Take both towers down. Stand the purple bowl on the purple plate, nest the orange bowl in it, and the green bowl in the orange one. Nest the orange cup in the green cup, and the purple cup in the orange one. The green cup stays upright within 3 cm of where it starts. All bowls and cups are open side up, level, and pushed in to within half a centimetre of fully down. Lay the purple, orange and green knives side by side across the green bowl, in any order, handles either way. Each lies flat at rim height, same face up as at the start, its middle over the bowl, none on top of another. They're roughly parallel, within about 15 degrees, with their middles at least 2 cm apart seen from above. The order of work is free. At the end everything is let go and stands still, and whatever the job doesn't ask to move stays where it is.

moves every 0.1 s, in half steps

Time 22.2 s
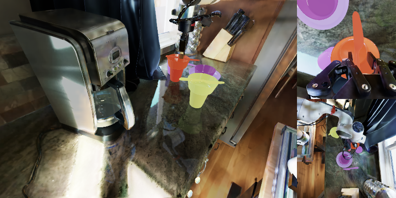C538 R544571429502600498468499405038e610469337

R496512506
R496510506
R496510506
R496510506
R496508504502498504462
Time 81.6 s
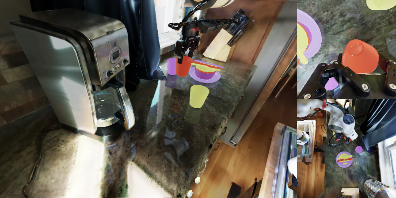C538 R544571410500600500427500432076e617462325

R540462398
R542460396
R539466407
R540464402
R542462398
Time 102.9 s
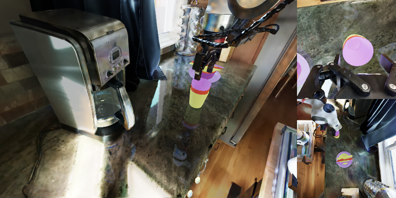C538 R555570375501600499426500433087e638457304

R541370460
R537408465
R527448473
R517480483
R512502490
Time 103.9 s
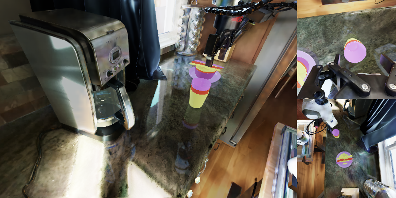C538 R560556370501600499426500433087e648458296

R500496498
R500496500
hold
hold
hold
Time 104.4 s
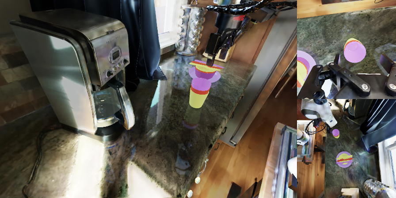C538 R560556370500600499426500433087e649458295

hold
hold
hold
hold
hold
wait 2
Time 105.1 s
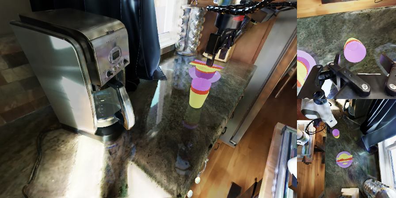C538 R560556370500600500426500433087e649458295

hold
hold
hold
hold
hold
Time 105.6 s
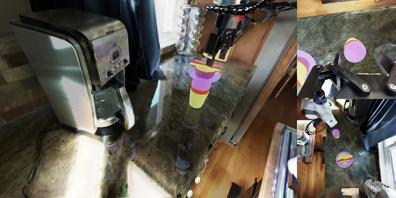C538 R560556370500600500426500433087e649458295

hold
hold
hold
hold
hold
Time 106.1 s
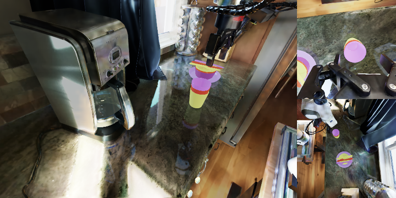C538 R560556370500600500426500433087e649458295

done
